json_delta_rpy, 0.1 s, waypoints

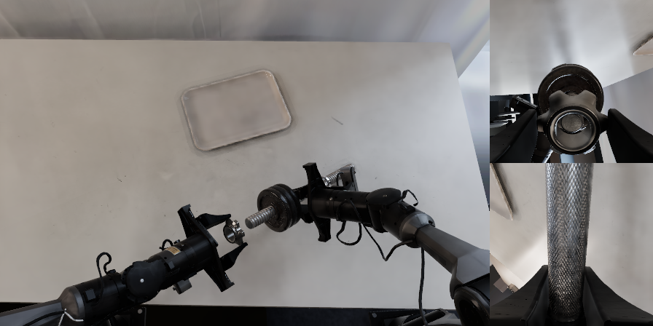R 265 -71 108, 30 66 -68, -79 -23 -57, 24. L 174 55 173, 51 -65 -56, 84 51 17, 55. Camera -14 21 930, 41 1 -91, 1 -100 -1

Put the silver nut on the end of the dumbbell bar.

{"right": {"position": {"x": 5.3, "y": -0.8, "z": 3.6}, "rotation": {"roll": 1.4, "pitch": 0.5, "yaw": -1.5}, "grip": 0.00}, "left": {"position": {"x": 0.9, "y": -4.8, "z": 7.5}, "rotation": {"roll": -1.4, "pitch": -0.2, "yaw": -0.3}, "grip": 0.38}}
